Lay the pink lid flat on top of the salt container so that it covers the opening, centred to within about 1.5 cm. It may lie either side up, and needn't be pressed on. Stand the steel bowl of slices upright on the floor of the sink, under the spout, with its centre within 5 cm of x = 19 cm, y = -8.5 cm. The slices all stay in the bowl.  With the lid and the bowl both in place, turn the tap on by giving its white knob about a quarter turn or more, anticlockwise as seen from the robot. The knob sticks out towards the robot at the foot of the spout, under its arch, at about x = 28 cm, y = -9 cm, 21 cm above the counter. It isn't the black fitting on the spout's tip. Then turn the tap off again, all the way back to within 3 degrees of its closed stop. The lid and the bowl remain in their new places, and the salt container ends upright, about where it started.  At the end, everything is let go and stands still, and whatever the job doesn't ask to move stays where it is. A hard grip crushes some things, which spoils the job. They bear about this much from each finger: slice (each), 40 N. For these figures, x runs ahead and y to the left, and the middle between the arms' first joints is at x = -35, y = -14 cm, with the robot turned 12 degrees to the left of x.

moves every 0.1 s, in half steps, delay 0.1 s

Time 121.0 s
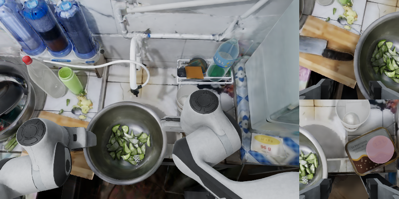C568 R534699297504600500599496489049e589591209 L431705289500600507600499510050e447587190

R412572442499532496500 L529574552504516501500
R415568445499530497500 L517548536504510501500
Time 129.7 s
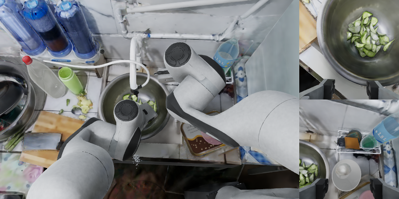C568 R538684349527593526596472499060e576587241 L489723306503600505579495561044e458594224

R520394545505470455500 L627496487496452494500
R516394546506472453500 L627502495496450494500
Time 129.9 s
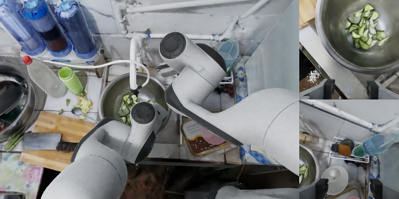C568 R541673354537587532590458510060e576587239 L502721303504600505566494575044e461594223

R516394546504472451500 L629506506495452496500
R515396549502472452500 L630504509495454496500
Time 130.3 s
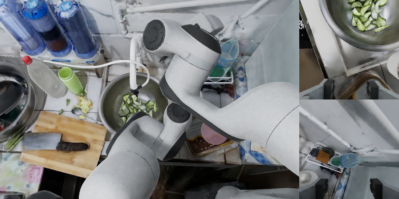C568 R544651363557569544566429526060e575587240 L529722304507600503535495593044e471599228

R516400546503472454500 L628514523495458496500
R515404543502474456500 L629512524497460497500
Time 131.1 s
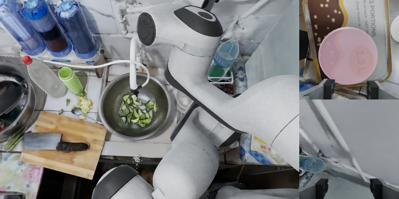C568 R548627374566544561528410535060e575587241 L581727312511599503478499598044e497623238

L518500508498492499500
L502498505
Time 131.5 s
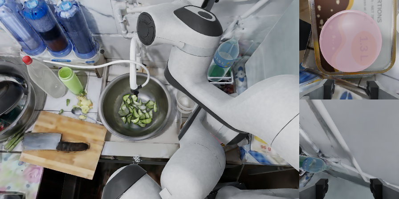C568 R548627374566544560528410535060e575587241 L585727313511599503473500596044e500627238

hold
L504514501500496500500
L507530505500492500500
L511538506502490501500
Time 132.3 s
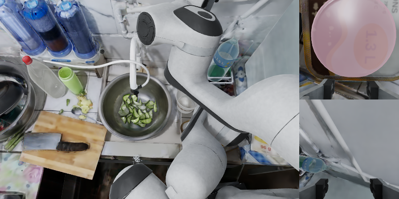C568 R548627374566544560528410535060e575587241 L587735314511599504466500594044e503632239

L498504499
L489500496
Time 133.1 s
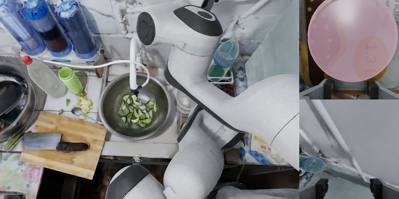C568 R548627374566544560528410535060e575587241 L583735312511599504466500594044e501629238

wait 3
L487500495
L474502489
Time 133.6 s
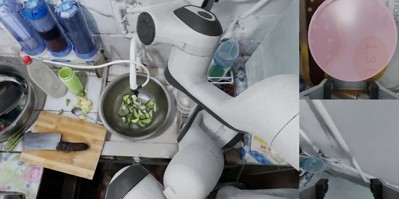C568 R548627374566544560528410535060e575587241 L582735312511599504466500594044e501629238

L453500482
L441500475
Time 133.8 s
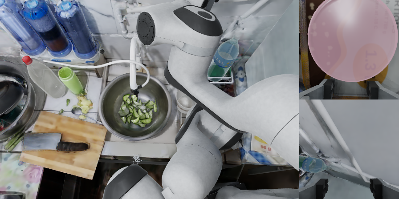C568 R548627374566544560528410535060e575587241 L579736311510599504466500594044e500627238

L435498473
L435498473
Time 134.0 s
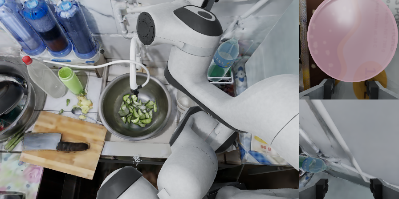C568 R548627374566544560528410535060e575587241 L573736308510599504466500594044e497622236

L450500479
L463500483
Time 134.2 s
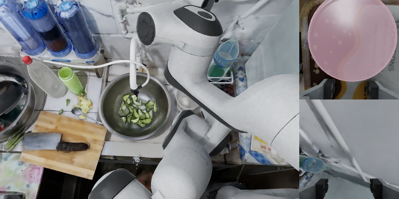C568 R548627374566544560528410535060e575587241 L566735306510599504466500594044e494618235

L486482493505512498500
L496464499510522495500
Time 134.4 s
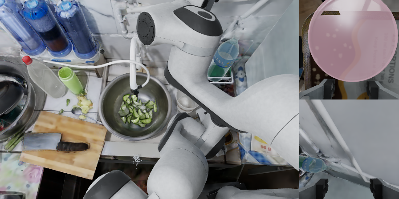C568 R548627374566544560528410535060e575587241 L563735305511599505468499595044e492616234

L483462494519534494494
L464474488523544493494
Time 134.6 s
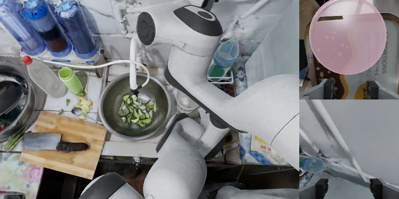C568 R548627374566544560528410535060e575587241 L563731305513599508478495597043e490613233

L449490482527550490500
L449490482529552491500
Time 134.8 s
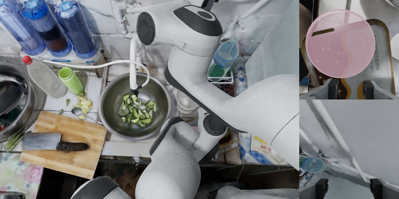C568 R548627374566544560528410535060e575587241 L559729303518597514495486599036e487609231

L447490482529552491500
L448490478529554491500
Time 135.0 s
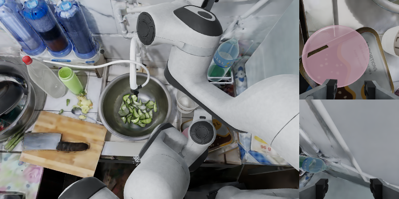C568 R548627374566544560528410535060e575587241 L554728302524595521514476596037e482606232

L447490482527554490500
L446490484527552490500
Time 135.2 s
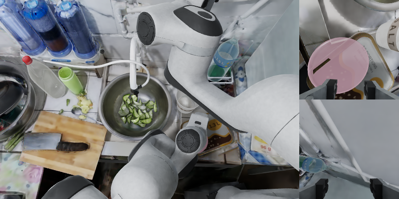C568 R548627374566544560528410535060e575587241 L549727299532592525532465588037e476604233

L453494484527552490500
L457496483527552490500
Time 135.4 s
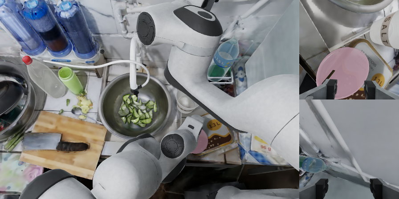C568 R548627374566544560528410535060e575587241 L543726298539588527547456576037e468604237

L465508486525550490500
L472516488525550490500
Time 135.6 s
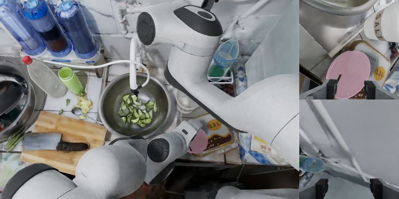C568 R548627374566544560528410535060e575587241 L538725296547584527559447561037e461605241

L480522491522546491500
L486524493520540490500
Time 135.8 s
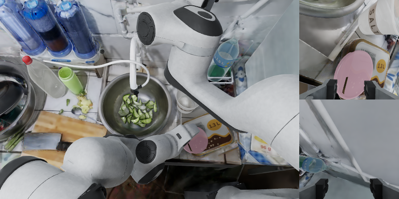C568 R548627374566544560528410535060e575587241 L536727295554580525567440544037e455608246

L491516497515528494500
L496512499508518496500
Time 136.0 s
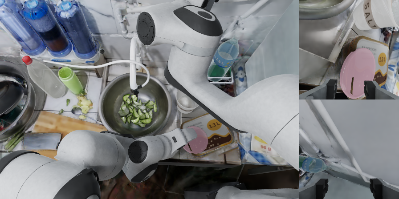C568 R548627374566544560528410535060e575587241 L534730294560577523570436531037e451611251

L502502501504508499500
hold
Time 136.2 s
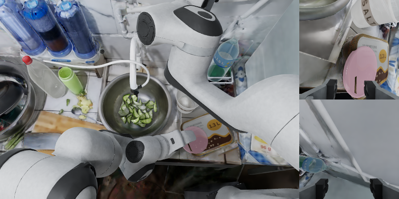C568 R548627374566544560528410535060e575587241 L533730294561576522571435525037e449613252

hold
hold
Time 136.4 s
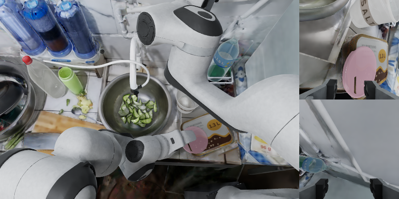C568 R548627374566544560528410535060e575587241 L533730294562576522571435525037e449613252

L506508502
L509516503
L518526508
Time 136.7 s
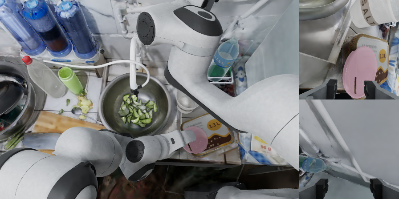C568 R548627374566544560528410535060e575587241 L534731294561576522572435525037e450614253

L522532510
L518524508
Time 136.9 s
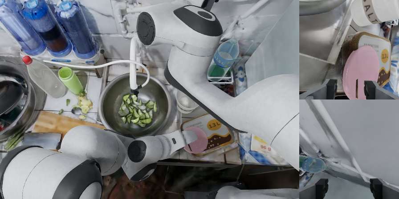C568 R548627374566544560528410535060e575587241 L536734295562576522571435525037e452616255

L511516506
L502504505500500500462
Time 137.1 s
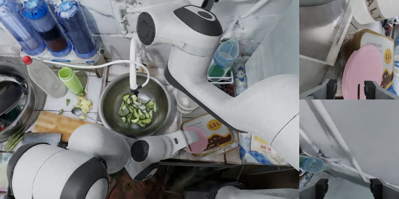C568 R548627374566544560528410535060e575587241 L537736295562576522571435525037e454618256

L501502504500500500462
L502502501500500500478
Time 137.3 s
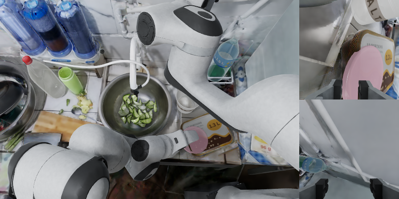C568 R548627374566544560528410535060e575587241 L538736296562576522571434525018e454619256

L501504498500500500486
L501494498498500499486e487498502
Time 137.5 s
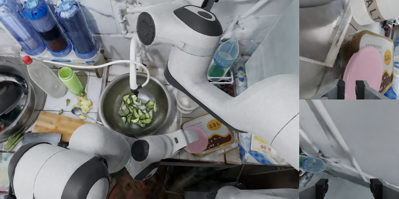C568 R548627374566544560528410535060e575587241 L538736296562575522571434525013e454619256

L503486499498500499486e482492496
L504468501
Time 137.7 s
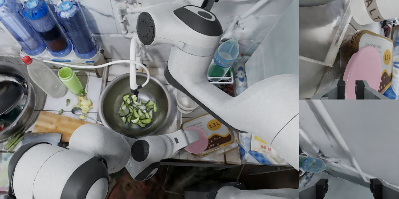C568 R548627374566544560528410535060e575587241 L538736295562575522571434525013e453618256

L503456503
L511444504
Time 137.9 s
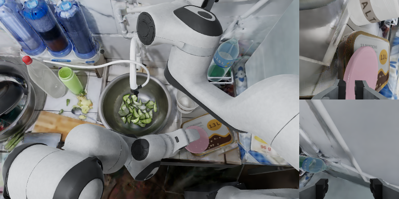C568 R548627374566544560528410535060e575587241 L539732296562575522571434525011e451617255

L516442503499500502490
L523444506499500502491
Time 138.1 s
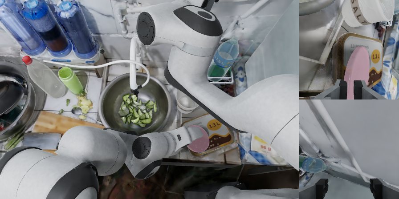C568 R548627374566544560528410535060e575587241 L540726296562575522571434525008e450613252

L528444510500500500493
L523434525501486498494
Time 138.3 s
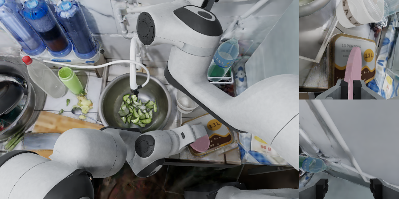C568 R548627374566544560528410535060e575587241 L543721297562575522571434525006e449610249

L511426536503474497495
L501424545506462496500
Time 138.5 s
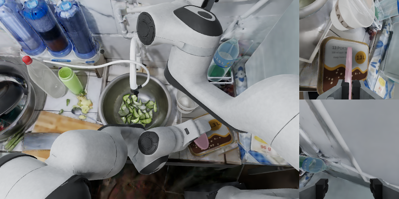C568 R548627374566544560528410535060e575587241 L545714301561574526568433530004e450607246

L499428551506456494500
L492456571506458496500
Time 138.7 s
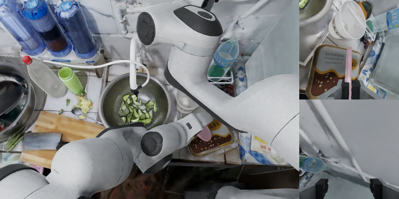C568 R548627374566544560528410535060e575587241 L545706305558573537562431538003e455602239

L492474584504464495496
L494494597504468495496
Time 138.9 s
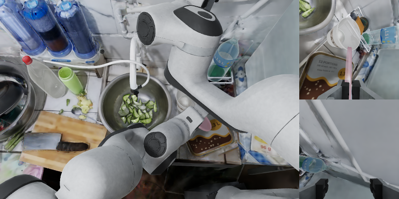C568 R548627374566544560528410535060e575587241 L544701313553571546554430546003e460600235

L492498603506470496496
L495500595505472498496
